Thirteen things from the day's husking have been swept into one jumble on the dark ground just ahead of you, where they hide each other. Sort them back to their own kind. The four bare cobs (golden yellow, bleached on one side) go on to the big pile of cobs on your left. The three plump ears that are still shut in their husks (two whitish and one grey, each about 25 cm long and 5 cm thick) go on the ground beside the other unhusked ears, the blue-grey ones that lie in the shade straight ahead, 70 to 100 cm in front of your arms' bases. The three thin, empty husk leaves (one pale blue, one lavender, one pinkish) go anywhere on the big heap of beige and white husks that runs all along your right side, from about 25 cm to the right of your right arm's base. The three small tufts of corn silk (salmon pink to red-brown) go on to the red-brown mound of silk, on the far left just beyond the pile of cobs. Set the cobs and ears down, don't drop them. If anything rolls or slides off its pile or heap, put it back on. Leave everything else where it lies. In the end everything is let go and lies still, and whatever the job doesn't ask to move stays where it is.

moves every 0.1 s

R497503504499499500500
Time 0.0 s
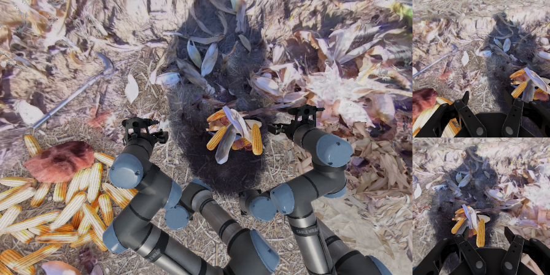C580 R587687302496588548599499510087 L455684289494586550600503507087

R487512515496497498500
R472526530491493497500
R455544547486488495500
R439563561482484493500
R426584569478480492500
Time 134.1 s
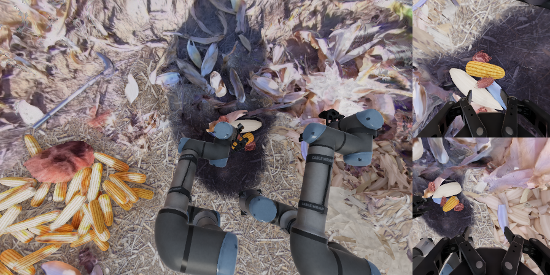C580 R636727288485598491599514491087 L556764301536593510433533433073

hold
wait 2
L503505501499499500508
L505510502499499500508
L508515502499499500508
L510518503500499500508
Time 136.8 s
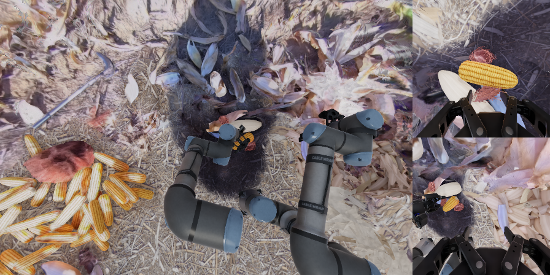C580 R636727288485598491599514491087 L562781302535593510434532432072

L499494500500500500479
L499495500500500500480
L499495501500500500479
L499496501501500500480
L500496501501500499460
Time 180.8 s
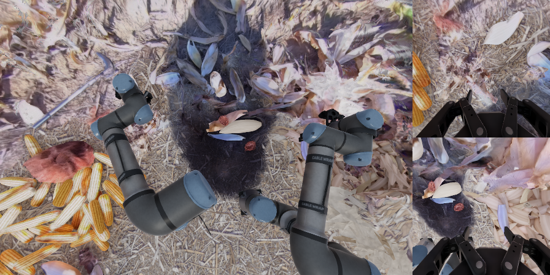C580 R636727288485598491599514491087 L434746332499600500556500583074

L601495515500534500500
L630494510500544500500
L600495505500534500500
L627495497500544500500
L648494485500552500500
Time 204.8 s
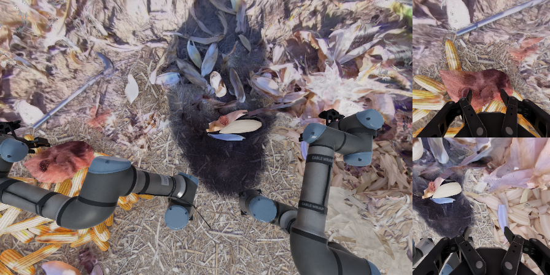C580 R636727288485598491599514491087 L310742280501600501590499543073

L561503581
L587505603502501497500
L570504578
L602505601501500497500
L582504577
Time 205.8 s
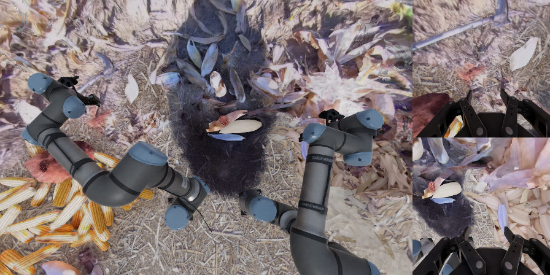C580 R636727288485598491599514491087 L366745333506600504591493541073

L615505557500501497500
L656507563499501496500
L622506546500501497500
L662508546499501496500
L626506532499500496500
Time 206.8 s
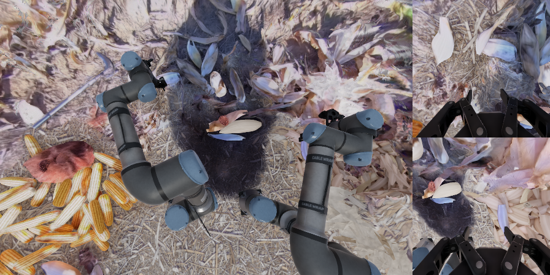C580 R636727288485598491599514491087 L450748357514599501591487540073

L618507492498501497500
L644508480497501497500
L609506482497500497500
L631508469496501497500
L599506474497500498500
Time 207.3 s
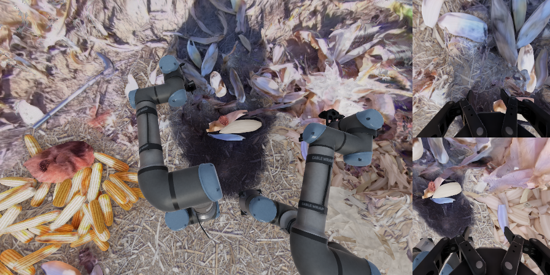C580 R636727288485598491599514491087 L488751353516599498590486540073

L616508461496501498500
L622508451496501498500
L598507458496501498500
L599507452496501498500
L590507451496500499500
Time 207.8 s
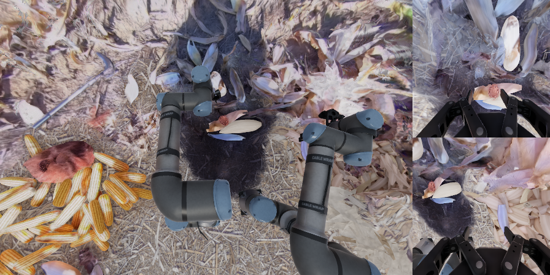C580 R636727288485598491599514491087 L520753341518598494591486540073

L580506453496500499500
L563505460497500499500
L542503472
L524502483
L513501491
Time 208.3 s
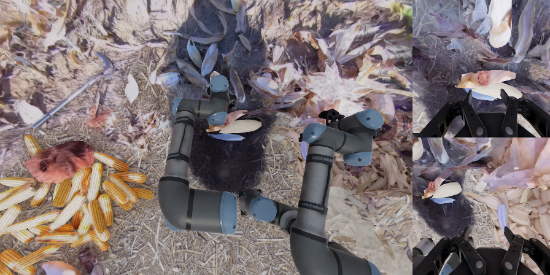C580 R636727288485598491599514491087 L537754330519598491590486540073

L506501496
L503500498
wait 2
L498500502
L498500502
L498500502
L498500501
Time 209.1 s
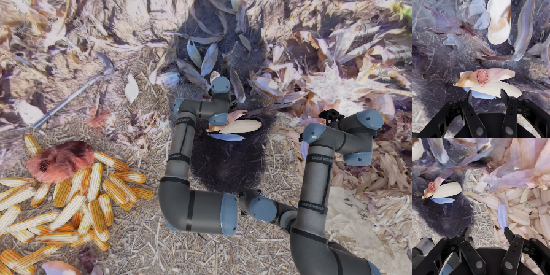C580 R636727288485598491599514491087 L539754329519598491590486540073

hold
hold
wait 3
L500506500499501500491
L501512500498502500491
L501517500497503500491
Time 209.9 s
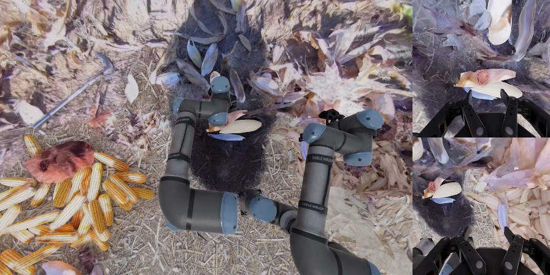C580 R636727288485598491599514491087 L539755329519598490591486540069

L502521501497503500490
L502523501496504500500
L502524501496504500500
L502519501497503500500
L502520500497503500500
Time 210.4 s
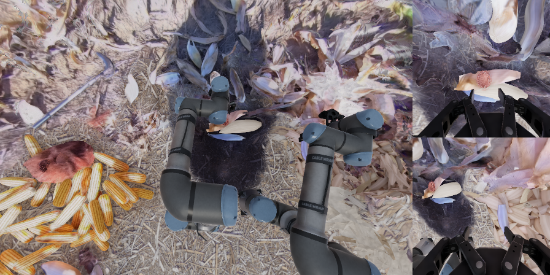C580 R636727288485598491599514491087 L539762330519597486592488537063

L502520500497503499500
L502522500496503499500
L502523500496504499500
L502524501496504499500
L502524500496504499500
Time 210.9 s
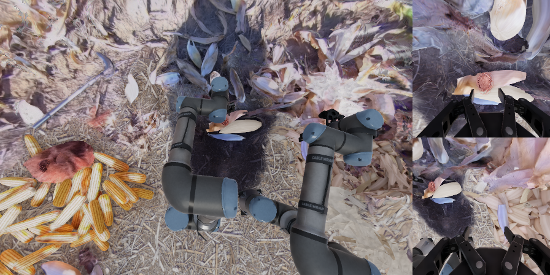C580 R636727288485598491599514491087 L539768330519596482593488534063

L501520500497503499500
L502519499
L503520498
L504521497
L505523495
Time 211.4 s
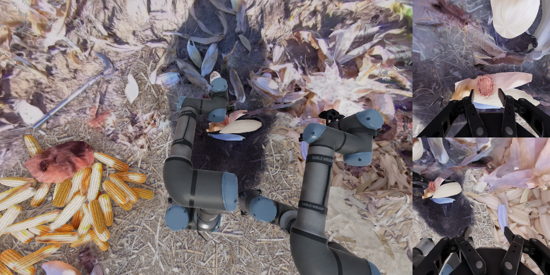C580 R636727288485598491599514491087 L540775329519596479594489533063

L506524494
L506524494
L505520495
L504516495
L503512496
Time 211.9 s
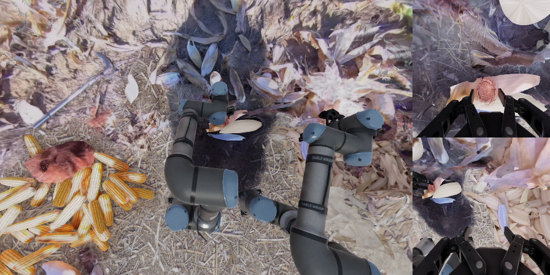C580 R636727288485598491599514491087 L541781328519596479594489532063

L503509497
L502508497
L502507498
L502507498
L502506498
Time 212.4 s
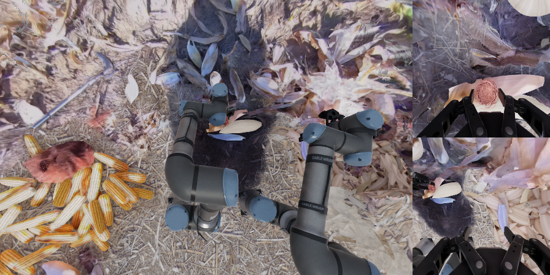C580 R636727288485598491599514491087 L541783328519596479594489532063

L502504498
L502503498
L502502498
L501501498
L501500499
L501499499
L501498499499500500490
L501497499499500500490
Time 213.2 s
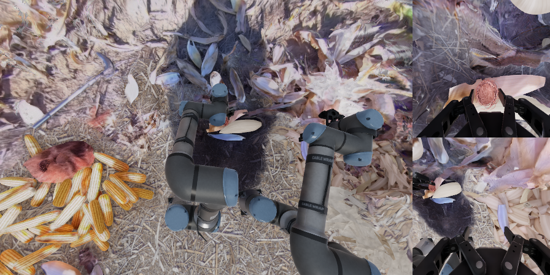C580 R636727288485598491599514491087 L541783328519596479594489532063

L501497499500500500479
L500497500500500500479
L501497499500500500460
L501498499500500500460
L502499499500500500460
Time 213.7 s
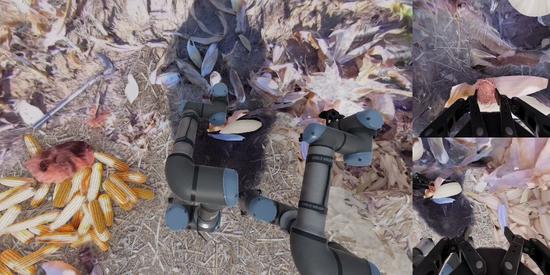C580 R636727288485598491599514491087 L541783328519596479594489532044

L502499499500500500460
L501499500500500500460
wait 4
L500493500
L500487500
L500482500
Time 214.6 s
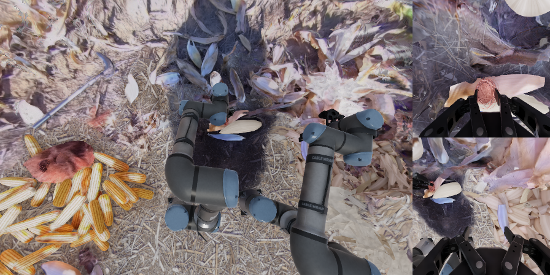C580 R636727288485598491599514491087 L541781327519596479594489532044

L500479500
L500477500
L500476500
L500475500
L500479500
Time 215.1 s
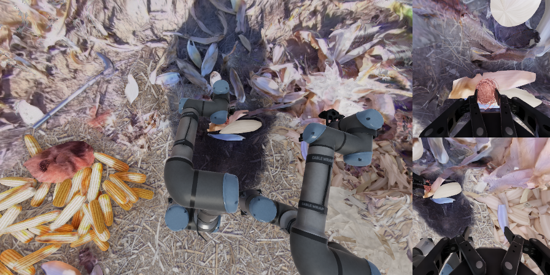C580 R636727288485598491599514491087 L542774327519596479594489532044

L500479500
L500479499
L500478498
L500477498
L500476498
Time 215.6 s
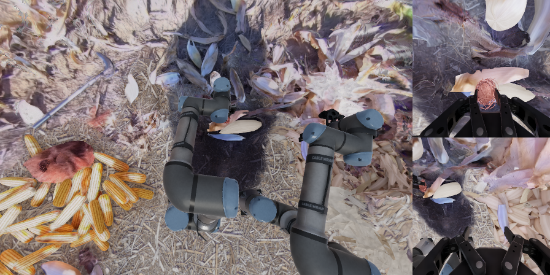C580 R636727288485598491599514491087 L542768327519596479594489532044

L500476498
L500476498
L500475498
L500475498
L500475498
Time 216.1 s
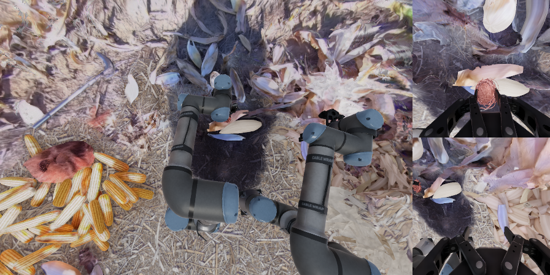C580 R636727288485598491599514491087 L542760326519596479594489532044

L500475498
L500476498
L500476498
L500476498
L500475498
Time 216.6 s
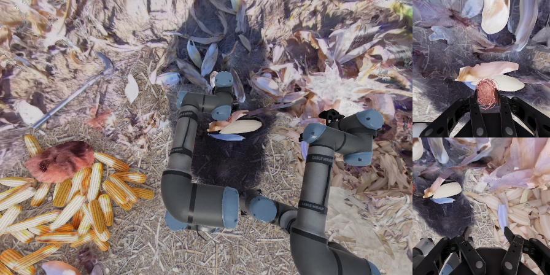C580 R636727288485598491599514491087 L542753326519596479594489532044

L500475498
L500475498
L500475498
L500481498
L500487499
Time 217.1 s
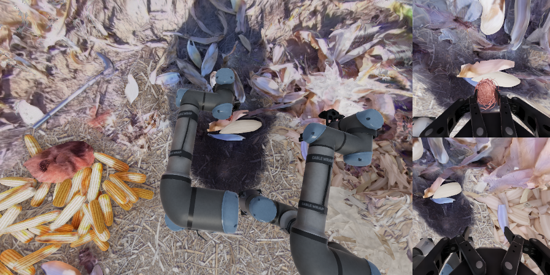C580 R636727288485598491599514491087 L542746325519596479594489532044

L500493499
L500497500
hold
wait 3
L495500503
L483500511501500500490
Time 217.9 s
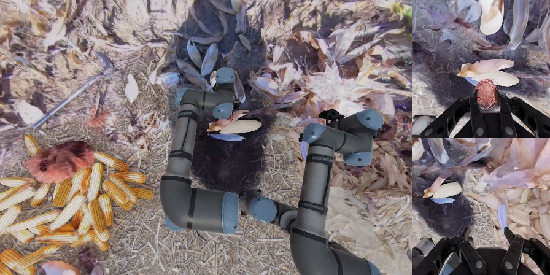C580 R636727288485598491599514491087 L542744325519596479594489532044

L463500523502499499490
L438500537504499499490
L409501550505498499490
L379500559507498500490
L398500548506498500490
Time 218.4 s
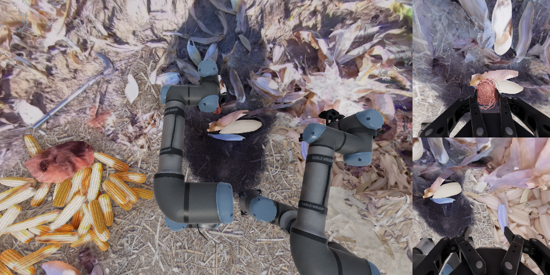C580 R636727288485598491599514491087 L522744336520597483593487533044

L376500549507498501490
L351500546507497501490
L376500535506498501490
L347500531506497502490
L384501519505498502490
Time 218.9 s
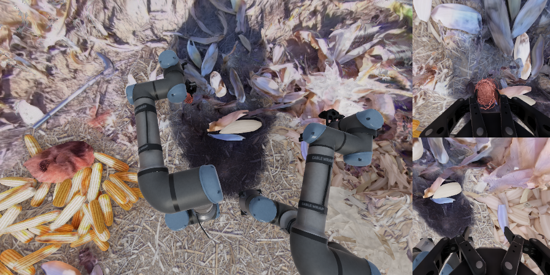C580 R636727288485598491599514491087 L483744349519598491593485535044

L351500513506498503490
L385501507504498502490
L347500498505498503490
L381501495504498503490
L344500482504498504490
